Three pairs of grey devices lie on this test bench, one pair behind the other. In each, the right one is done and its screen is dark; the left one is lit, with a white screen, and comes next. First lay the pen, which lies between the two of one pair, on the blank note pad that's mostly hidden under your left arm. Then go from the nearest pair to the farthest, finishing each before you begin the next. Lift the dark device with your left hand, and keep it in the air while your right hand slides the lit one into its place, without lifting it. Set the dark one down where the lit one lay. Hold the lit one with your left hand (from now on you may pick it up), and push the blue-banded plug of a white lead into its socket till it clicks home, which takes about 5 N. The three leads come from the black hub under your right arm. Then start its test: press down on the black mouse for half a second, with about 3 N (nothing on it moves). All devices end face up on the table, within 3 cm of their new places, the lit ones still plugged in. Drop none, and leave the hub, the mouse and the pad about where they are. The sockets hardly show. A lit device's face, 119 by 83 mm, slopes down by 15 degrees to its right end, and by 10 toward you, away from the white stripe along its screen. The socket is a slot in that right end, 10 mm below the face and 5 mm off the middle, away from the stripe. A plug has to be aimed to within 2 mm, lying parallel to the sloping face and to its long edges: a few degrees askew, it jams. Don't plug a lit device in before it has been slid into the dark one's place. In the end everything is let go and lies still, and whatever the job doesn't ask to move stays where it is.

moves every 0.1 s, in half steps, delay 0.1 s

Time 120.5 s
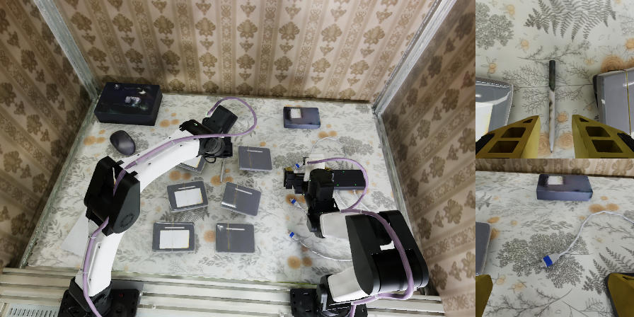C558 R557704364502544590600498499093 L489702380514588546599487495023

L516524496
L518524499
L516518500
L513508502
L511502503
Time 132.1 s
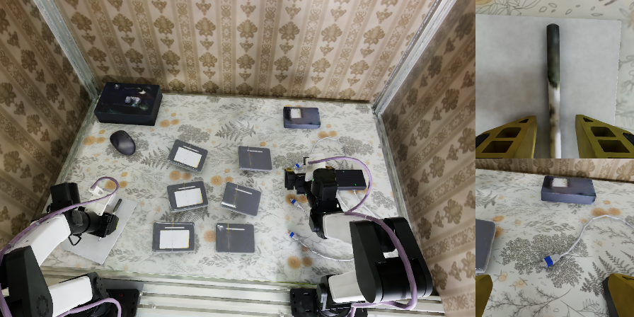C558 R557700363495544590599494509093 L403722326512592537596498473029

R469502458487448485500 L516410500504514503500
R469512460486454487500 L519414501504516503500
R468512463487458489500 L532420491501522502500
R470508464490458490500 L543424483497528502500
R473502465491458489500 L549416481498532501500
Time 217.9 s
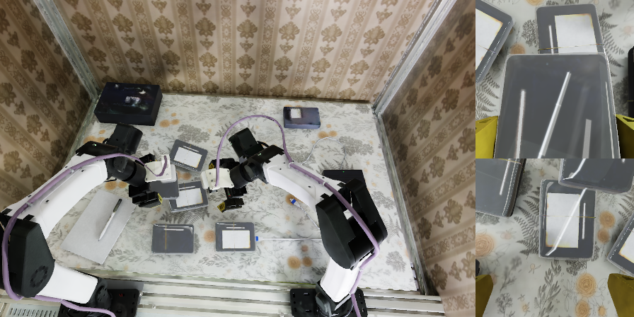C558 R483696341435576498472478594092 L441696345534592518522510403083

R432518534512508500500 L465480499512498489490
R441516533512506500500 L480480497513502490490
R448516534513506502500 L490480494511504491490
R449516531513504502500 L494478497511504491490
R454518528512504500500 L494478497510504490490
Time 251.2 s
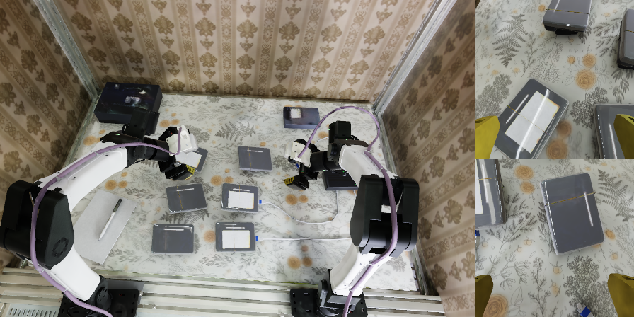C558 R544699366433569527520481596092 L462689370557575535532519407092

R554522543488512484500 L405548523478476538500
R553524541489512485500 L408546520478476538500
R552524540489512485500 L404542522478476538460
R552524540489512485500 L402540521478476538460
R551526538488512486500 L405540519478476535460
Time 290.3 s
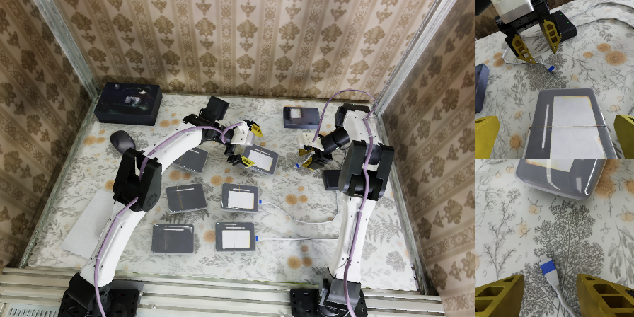C558 R559715379436576492487500599041 L519700381589543485473524407092

L497496495
L503496496
L503496498
L503496498
L503496501
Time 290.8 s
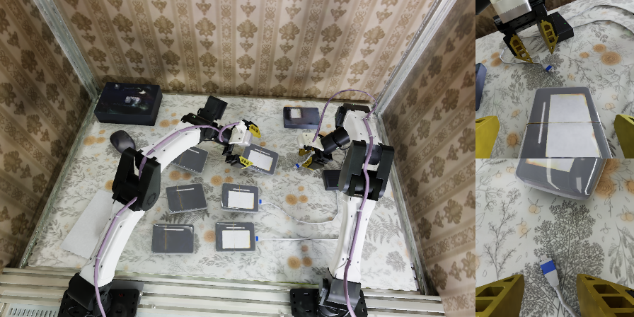C558 R559715379436576491487500599041 L518700380589542484473523407092

L502496499
L503496501
L502496499
L502496499
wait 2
R495506498498504508500 L501512502498498501500
R491512496497508515500 L500528504495498503500
R487518498498508517500 L499544503493498504500
R487518505503510517500 L499556503491498505500
R492512518508508514500 L500558500490498506500
R495512524510508510500 L500558500491498505500
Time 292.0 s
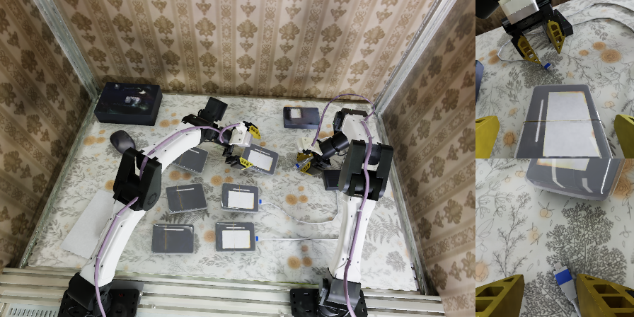C558 R557719375432572487488506599041 L518704380589543483472520406092

R497508527512508509500 L500548500493498504500
R498510524511508508500 L498542501493498504500
R498510524509508508500 L498544501493498504500
R499506526509506508500 L500544500493498504500
R499510523508506507500 L502544503493498504500
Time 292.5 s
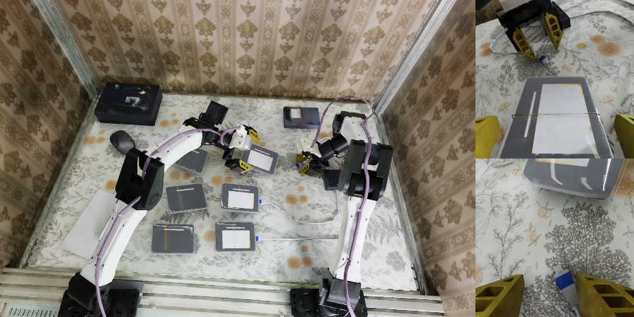C558 R557720375431572489489505599041 L518708380588544482472518406092

R499514523508506507500 L503540505494496501500
R499514523508506507500 L504534507494496501500
R498516522508506507500 L503526505
R497516520507506508500 L502524503
R499514519507506508500 L502524503
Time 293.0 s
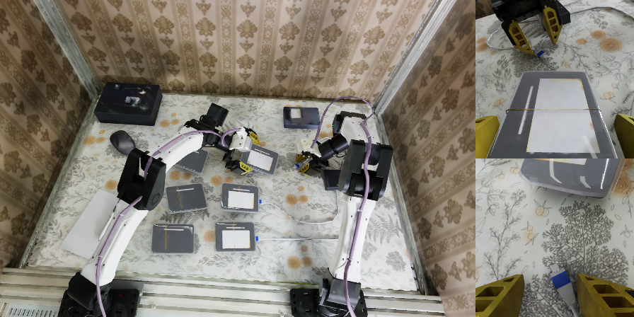C558 R557721376432572490489504599041 L518710380588544482473516405092

R499512519507506508500 L502524503
R499512519507506508500 L502524503
R499512519507506508500 L501522502
R500512516504506507500 L499514503
R499512510500504504500 L498506501
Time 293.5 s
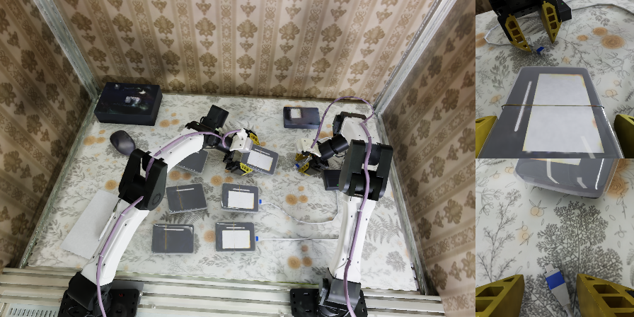C558 R557721378430571493490500599041 L518713380588544482473514405092

R498512505
R499506503
hold
hold
L499504498
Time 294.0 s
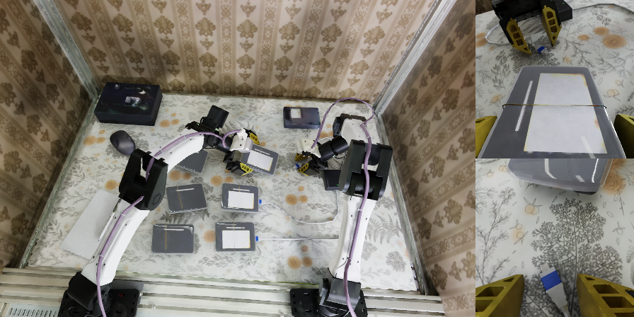C558 R556722378429570493491501600041 L519713380588544482474515405092

hold
hold
hold
hold
hold
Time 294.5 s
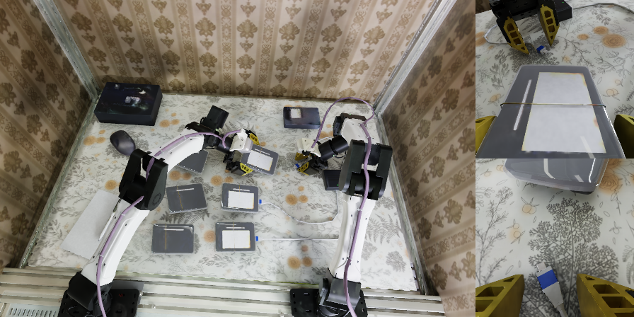C558 R557722379429570494491500600041 L518713380588544482474514405092

hold
L500500500501500502460
L500500500501500502460
L499500498500500500460
L499502498498500501460
L499502498498500501460
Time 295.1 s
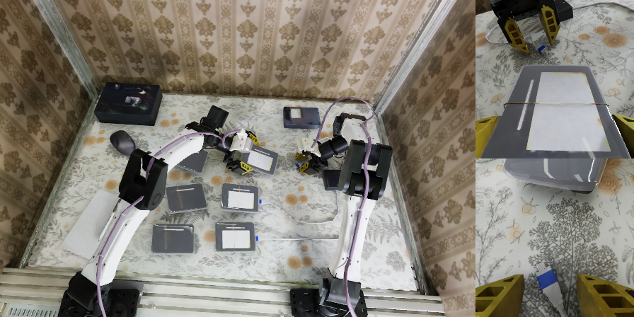C558 R557722379429570494491500600041 L519713381588544483474515405083

L495500498498492501490
L491498500498482501490
L487498501499470503490
L483496507497458504490
L484498509494452506490
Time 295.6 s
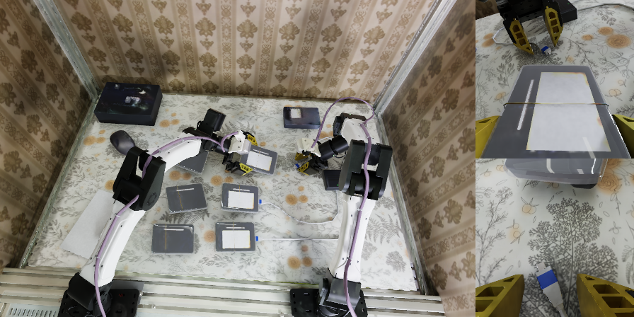C558 R557722379429570494491500600041 L517713380590542491482518403083

L486498512494450506490
L489498513494456506490
L491500512493464504490
L492500509493474504490
L492500507496482505490
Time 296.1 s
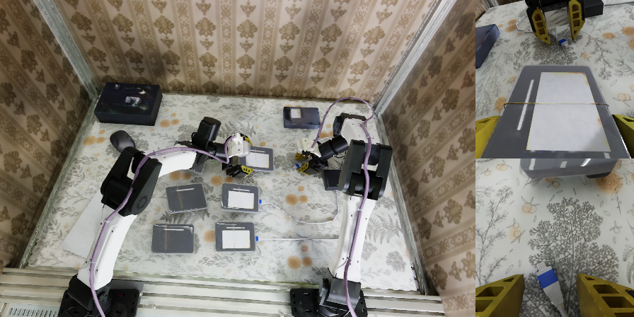C558 R557722378429570493491501600041 L515713381590542509503516401083

L493500504497488506490
L493500504498490505490
L494500501498492505490
L494500501498492505490
L492502502498494505490
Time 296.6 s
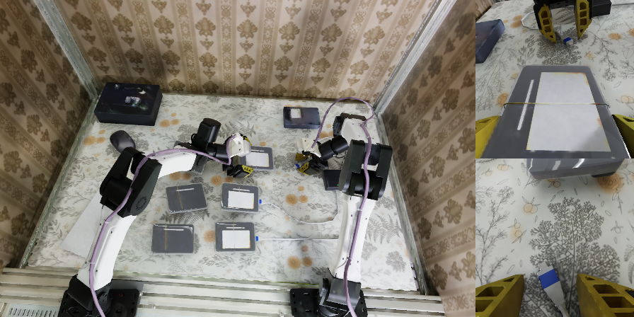C558 R557722378429570493491501600041 L515713381589544512506515401083

L494500501
L495500503
L498498501
hold
R500500500500500500460
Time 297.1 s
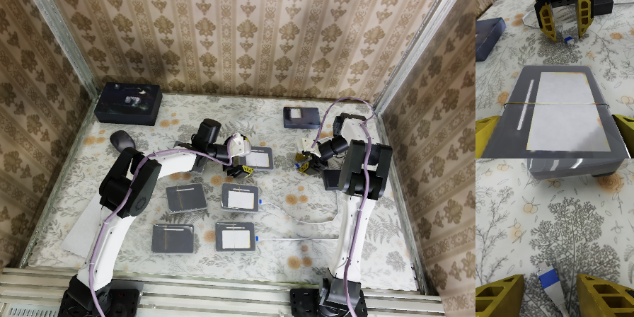C558 R557722378429570493491501600041 L515713381589544513507515401083

R500500500500500500460
R500500500500500500483
R500500500500500500489
R500500500500500500489
R500500500500500500489
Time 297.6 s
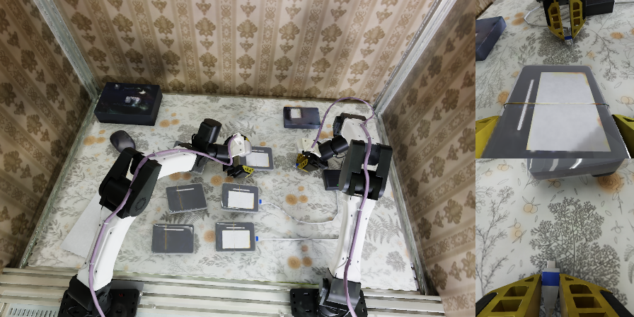C558 R557722378429570493491501600013 L515713381588545513507515401083

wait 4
R497490502501502502490
R494480501502502503490
R481474506508502514490
R465470511514504524490
R447472516522506536490
R438474521527506540490
R445474529531504535490
R447476532532502528490
R450478530529502523490
